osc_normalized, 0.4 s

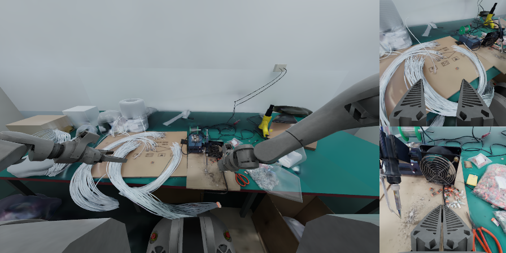R 359 -191 26, 57 1 -82, 3 -100 1, 1. L 333 419 144, 61 -36 -71, -50 -87 0, 119. Base. Camera -129 24 586, 88 -2 -47, -2 -100 1

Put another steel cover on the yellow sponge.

[-0.020, 0.010, 0.025, -0.007, 0.018, -0.012, 1.00, 0.000, 0.000, 0.000, 0.000, 0.000, 0.000, -0.99, 0.000, 0.000, 0.000]
